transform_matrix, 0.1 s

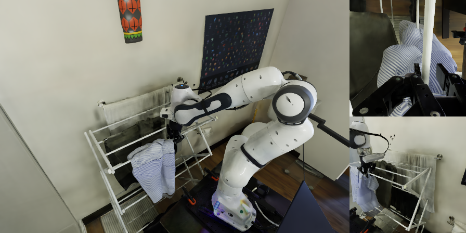R 357 29 227, 5 13 -99, -99 17 -3, 26. Camera -177 556 964, 56 -57 -60, -71 -70 0
matrix: -0.164 -0.985 0.048 0.357 -0.978 0.169 0.126 0.029 -0.132 -0.027 -0.991 0.227; gripper: 0.026

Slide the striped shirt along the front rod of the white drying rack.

matrix: -0.191 -0.981 0.026 0.359 -0.971 0.192 0.139 0.055 -0.141 0.002 -0.990 0.225
